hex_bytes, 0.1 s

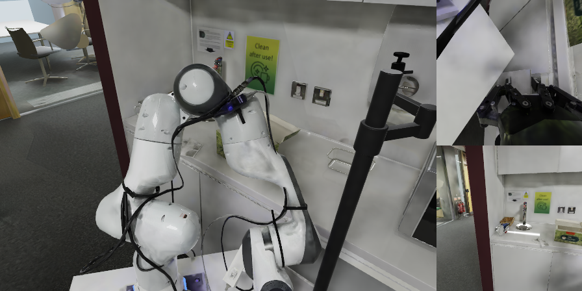R 146 798 581, 8 68 73, 50 -67 56, 55. Camera 717, 0 52 85, 100 0 0

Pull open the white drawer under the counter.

8018058058097FE7FB5E3
